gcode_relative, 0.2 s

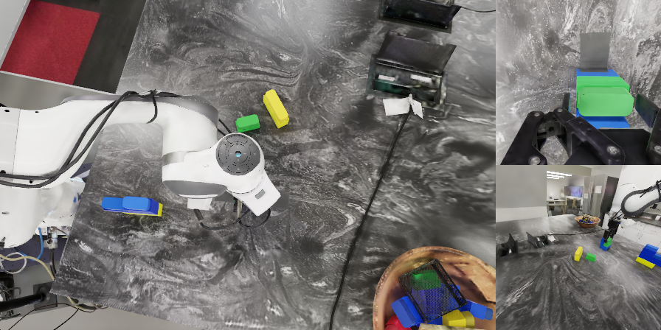R 512 -85 79, 1 0 -100, 28 96 0, 82. Camera 496 -231 961, 4 22 -97, 98 -20 0

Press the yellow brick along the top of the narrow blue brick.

G91 G1 X5.4 Y8.5 Z35.8 A0.0 B0.1 C6.7 S81.8
